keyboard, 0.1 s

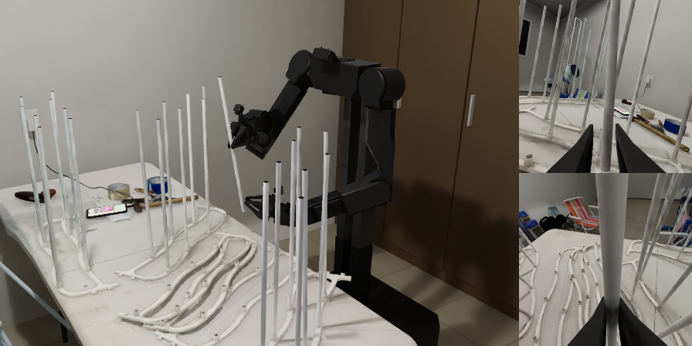R -95 550 1783, -53 38 -76, -81 4 59, 11. L -41 767 1804, -94 -33 5, 13 -23 97, 22. Camera 921, 0 34 94, 100 0 0

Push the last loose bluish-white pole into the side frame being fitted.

R> a4 r1 w11 k1 e3 j1 x11 L> a3 f2 w3 l1
